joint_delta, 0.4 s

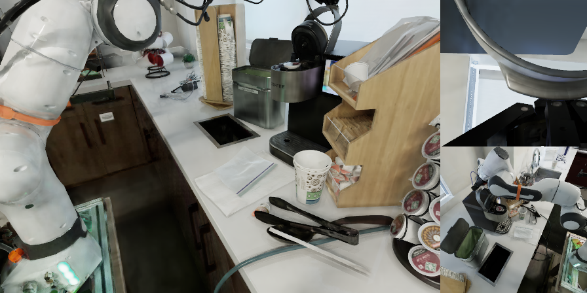R joints 7 38 -3 -48 3 129 -3, 883 89 431, 68 8 -73, -12 99 1, 0. Camera 194 -549 479, 34 80 -49, 90 -43 -8

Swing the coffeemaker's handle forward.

R502444498472495396495501
